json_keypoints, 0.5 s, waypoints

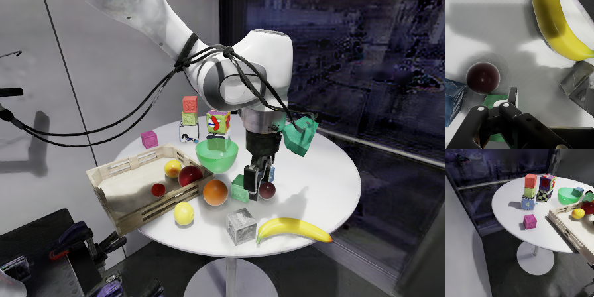R 553 -226 99, 2 -1 -100, -95 -30 -1, 76. Camera 178 -490 459, 60 64 -48, 72 -69 -1
{"arm": {"points": [551.0, -225.1, 219.1, 598.9, -212.1, 99.8, 507.5, -240.9, 98.5]}}

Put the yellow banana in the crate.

{"arm": {"points": [583.0, -322.4, 201.9, 624.2, -297.8, 82.0, 541.2, -345.3, 81.9]}}
